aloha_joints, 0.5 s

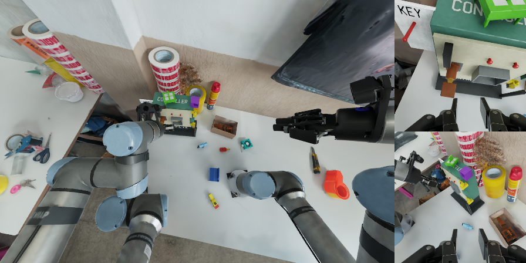R joints -98 -36 -116 -94 129 -32, 183 -293 454, 41 58 -70, 61 -75 -26, 34. L joints -100 -55 -140 -46 85 -8, 321 89 231, 47 -18 -87, -9 -98 15, 36. Camera 69 6 762, 37 -13 -92, -15 -99 7
[-1.747, -0.953, -2.439, -0.806, 1.478, -0.148, 0.41, -1.710, -0.629, -2.019, -1.633, 2.255, -0.563, 0.38]

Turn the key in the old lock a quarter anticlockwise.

[-1.638, -0.843, -2.525, -0.738, 1.463, 0.133, 0.41, -1.710, -0.629, -2.019, -1.633, 2.255, -0.563, 0.39]
